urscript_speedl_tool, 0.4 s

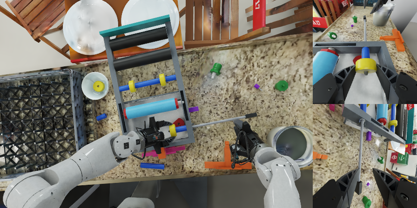R 204 948 -81, -32 81 49, -23 -57 79, 34. L -51 1005 -115, 71 68 15, 20 0 -98, 52. Camera 1101, -12 99 0, 99 12 0

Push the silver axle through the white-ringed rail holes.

speedl(in_tool([-0.139, 0.009, 0.003, 1.13, -0.23, 0.24]), a=5) # right
rq_move(159) # right
speedl(in_tool([0.000, 0.000, 0.000, 0.00, 0.00, 0.00]), a=5) # left
rq_move(223) # left
